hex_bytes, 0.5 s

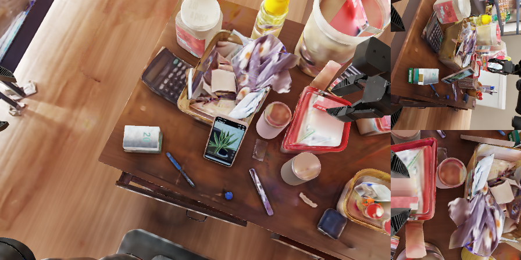R 306 666 256, -38 91 15, 36 -1 93, 43. L -372 646 247, 94 34 -2, -2 0 -100, 94. Camera 851, 0 96 28, 100 0 0

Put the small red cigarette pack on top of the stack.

6C28C38467F77FC83A8D6800800800800800800000
